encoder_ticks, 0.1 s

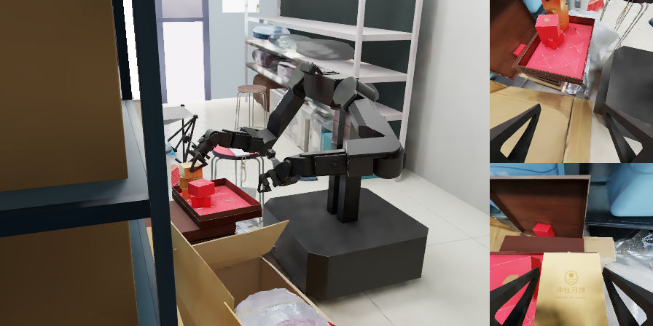R joints -31 12 26 -84 -21 -21 63, 581 -146 133, 70 11 -71, 8 -99 -7, 99. L joints 30 -66 -45 101 58 -43 -35, 366 248 165, 24 -65 -72, -94 -33 -2, 99. Camera 989 1685 829, -32 -88 -34, -94 34 0
1692,2181,2348,1090,1803,1807,2760,99,2395,1302,1534,3192,2710,1564,1652,99

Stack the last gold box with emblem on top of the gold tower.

1671,2184,2344,1076,1806,1805,2797,100,2395,1302,1534,3192,2710,1564,1652,100
